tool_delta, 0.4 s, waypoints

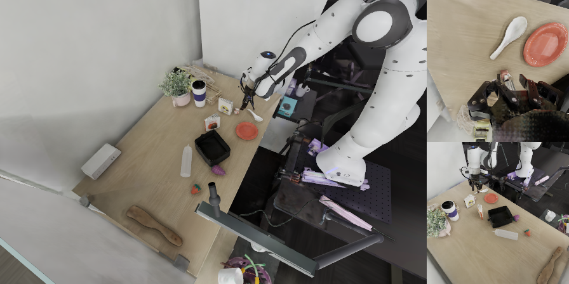R 185 802 769, -17 98 4, -31 -1 -95, 57. Camera 887, 0 85 53, 100 0 0

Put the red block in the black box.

R480497511498496487503
